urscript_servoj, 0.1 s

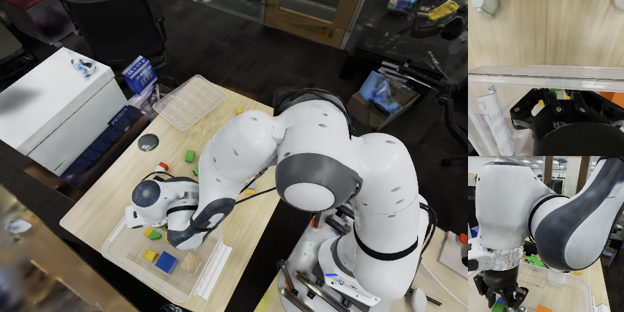R joints 5 32 20 -119 -27 155 -53, 547 266 37, 12 2 -99, -98 -17 -12, 44. Camera 203 311 939, 31 -40 -86, -79 -61 0
servoj([0.0831, 0.5656, 0.3559, -2.0773, -0.4746, 2.7072, -0.9306])
rq_move(127)

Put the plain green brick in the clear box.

servoj([0.0036, 0.4282, 0.4451, -2.1390, -0.3887, 2.6312, -0.9964])
rq_move(126)
